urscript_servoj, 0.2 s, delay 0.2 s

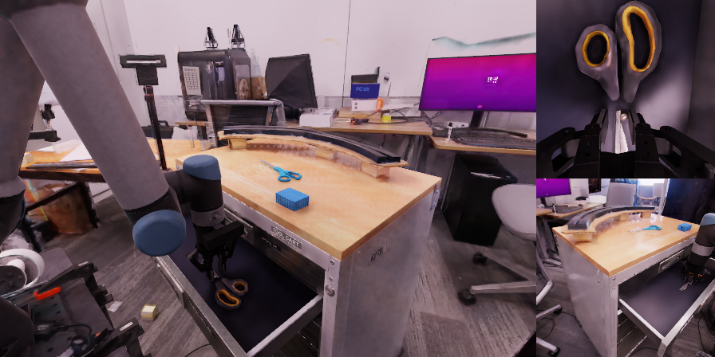R joints -195 -61 139 -167 -90 74, 412 25 -186, 0 0 -100, -100 -2 0, 24. Camera 188 -482 294, 58 72 -39, 77 -64 -3
servoj([-3.4110, -1.0641, 2.4174, -2.9223, -1.5699, 1.2854])
rq_move(183)

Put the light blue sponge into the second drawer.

servoj([-3.4142, -1.1488, 2.4156, -2.8367, -1.5699, 1.2822])
